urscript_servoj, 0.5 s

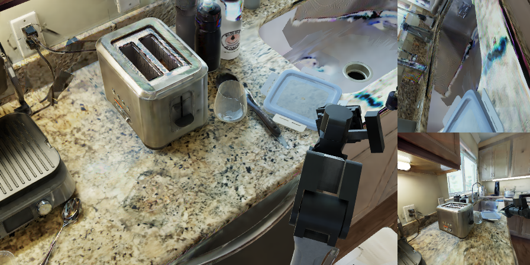R joints -55 102 52 34 9 66, 304 -411 74, 42 -87 -26, -51 2 -86, 34. Camera -186 355 1025, 51 -38 -77, -60 -80 0
servoj([-0.9590, 1.7727, 0.9078, 0.5946, 0.1600, 1.1517])
rq_move(137)

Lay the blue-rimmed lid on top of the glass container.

servoj([-1.0492, 1.9344, 0.9912, 0.6440, -0.0081, 0.8942])
